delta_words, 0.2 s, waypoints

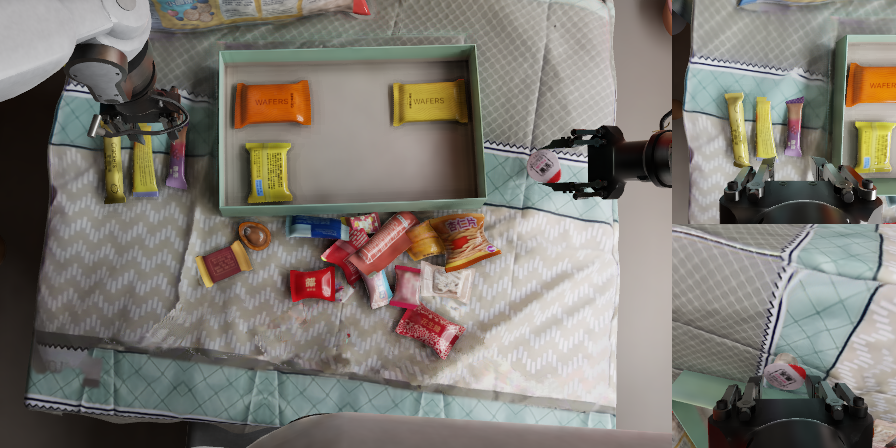R 282 1137 330, -59 79 18, 4 25 -97, 44. L -226 1062 344, 0 100 -8, 100 0 4, 36. Camera 1176, 0 98 21, 100 0 0

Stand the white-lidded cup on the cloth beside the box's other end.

R right 2 down 7 tipaway 0 close 7 L right 0 open 1
